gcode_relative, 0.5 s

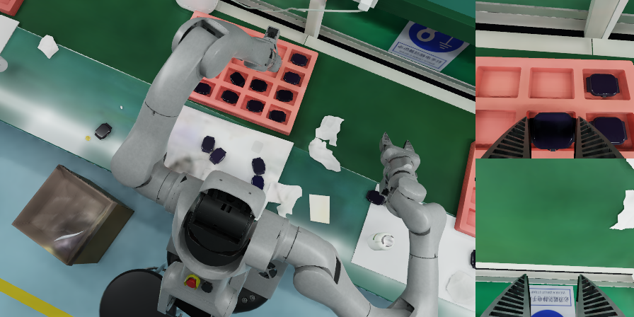R 456 -367 173, 71 3 -71, -5 100 0, 61. L 597 119 76, 43 2 -90, 7 -100 1, 57. Camera -70 -63 1392, 21 10 -97, 41 -91 -1

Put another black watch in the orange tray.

T1 G91 G1 X0.0 Y0.0 Z0.0 A0.0 B0.0 C0.0 S62.0
T2 G91 G1 X0.9 Y0.6 Z0.2 A-0.3 B-0.2 C-0.2 S52.1
